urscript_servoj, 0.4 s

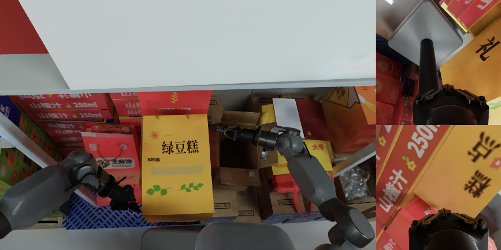R joints -19 45 -26 71 -95 32 45, 575 -31 -61, 24 96 -15, -61 27 75, 0. L joints 89 20 -35 -118 148 27 -60, 239 208 -62, -27 -53 -80, 77 -62 15, 0. Camera 33 57 1077, 43 0 -90, 4 -100 2
servoj([-0.3240, 0.7809, -0.4469, 1.2475, -1.6523, 0.5645, 0.7818]) # right
rq_move(255) # right
servoj([1.5578, 0.3517, -0.6185, -2.0658, 2.5889, 0.4724, -1.0514]) # left
rq_move(255) # left

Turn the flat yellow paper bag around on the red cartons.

servoj([-0.3135, 0.7687, -0.4734, 1.2894, -1.6101, 0.5504, 0.7387]) # right
servoj([1.5682, 0.3518, -0.6507, -2.0789, 2.5745, 0.4488, -1.0618]) # left
